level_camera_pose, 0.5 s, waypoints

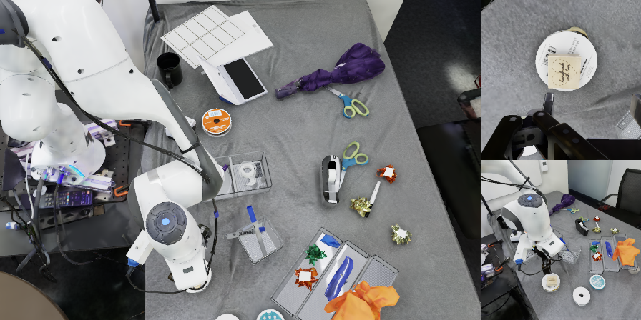R -112 934 191, 4 100 2, 48 -3 88, 79. Camera 1071, 0 89 45, 100 0 0
R472733298504600502548497588079

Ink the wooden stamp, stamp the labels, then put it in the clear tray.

R472742290499600500545500590080
